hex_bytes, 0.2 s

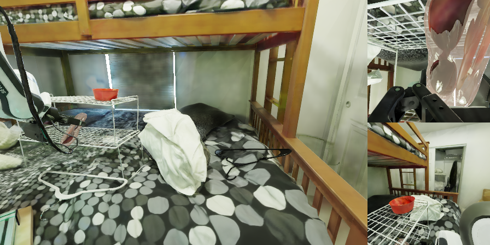R -489 255 822, 44 49 75, -86 0 50, 65. Camera 502, 0 30 95, 100 1 0

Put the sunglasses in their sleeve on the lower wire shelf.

85B8018EE8067FE804B5C
